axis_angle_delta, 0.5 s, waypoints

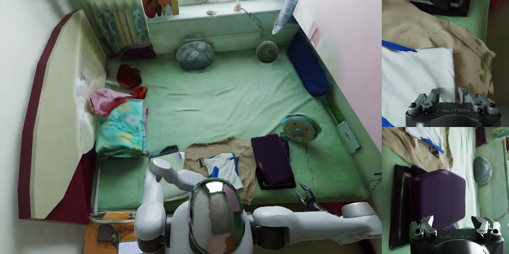R 235 -590 205, 88 26 -41, 42 0 91, 75. L 265 -200 30, 12 -49 -86, -97 -23 0, 36. Camera -23 49 1462, 49 1 -87, -2 -100 -2

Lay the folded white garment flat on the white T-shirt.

right position: 0.0 0.0 0.0; gripper: 7.5
left position: 0.0 0.0 -0.2; gripper: 0.0
